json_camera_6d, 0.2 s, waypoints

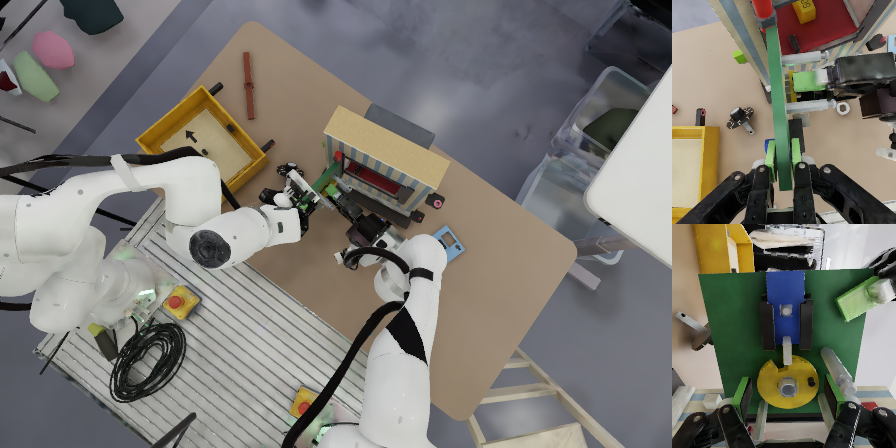R -18 -81 1099, -73 -68 10, -1 -13 -99, 74. L -87 -44 1035, 35 -25 90, 73 68 -10, 13. Camera 1267, 0 -14 -99
{"right": {"position": [-0.018, -0.081, 1.099], "rotation": [-0.686, 0.722, -0.085, -0.014, -0.131, -0.991], "gripper": 0.074}, "left": {"position": [-0.087, -0.044, 1.035], "rotation": [0.590, -0.688, -0.423, 0.725, 0.682, -0.096], "gripper": 0.013}}

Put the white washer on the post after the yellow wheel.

{"right": {"position": [-0.017, -0.079, 1.099], "rotation": [-0.689, 0.719, -0.089, -0.010, -0.132, -0.991], "gripper": 0.074}, "left": {"position": [-0.087, -0.044, 1.035], "rotation": [0.589, -0.689, -0.423, 0.727, 0.680, -0.096], "gripper": 0.000}}
